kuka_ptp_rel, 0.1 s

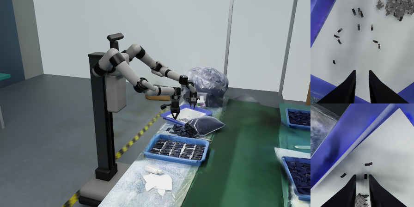R joints -38 -10 -57 -57 -73 -56 -70, 399 135 21, 1 -1 -100, -34 94 -1, 17. L joints -34 41 -39 -93 -32 42 -81, 507 251 75, 0 0 -100, -97 -24 1, 17. Camera 906 -1720 836, -32 88 -34, 94 34 0

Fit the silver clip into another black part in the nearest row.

R: PTP_REL {A1 -0.06, A2 0.07, A3 -0.02, A4 -0.07, A5 0.06, A6 0.00, A7 -0.07}
R: GRIP(16.8)
L: GRIP(18.7)
